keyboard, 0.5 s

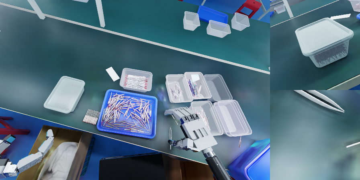R 263 596 38, -14 98 -11, -31 -15 -94, 116, tips -102 -41 148, -148 -179 139, -118 -196 137, -90 -213 135. L -413 525 8, -7 35 93, 100 -1 7, 107, tips -104 45 145, -136 173 142, -106 187 141, -75 199 139. Camera 631, 9 90 42, 100 -10 0

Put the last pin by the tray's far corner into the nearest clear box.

R> d9 f7 s16 z3 middle -6 -9 -4 L> z2
